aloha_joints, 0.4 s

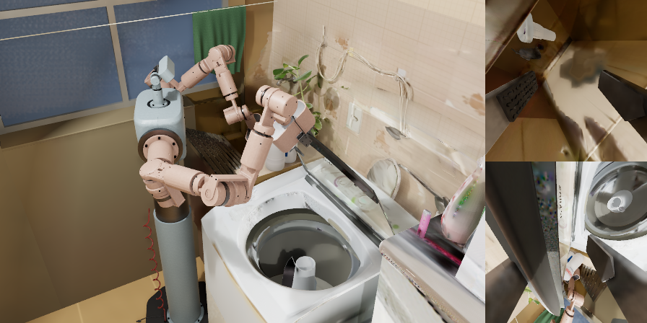R joints 19 43 48 -76 90 114 101, 493 -394 846, 52 37 -77, -73 -28 -63, 55. L joints -43 107 57 -103 -115 52 119, 468 259 446, 32 44 -84, 34 77 53, 81. Camera 115 -1554 1603, 11 82 -56, 99 -14 0
[-0.752, 1.862, 1.000, -1.793, -2.000, 0.913, 2.078, 0.99, 0.337, 0.749, 0.845, -1.318, 1.574, 1.989, 1.761, 0.67]

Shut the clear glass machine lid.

[-0.956, 1.822, 0.699, -1.821, -2.048, 1.138, 2.253, 0.68, 0.092, 0.377, 0.927, -1.501, 1.890, 1.888, 1.644, 0.63]
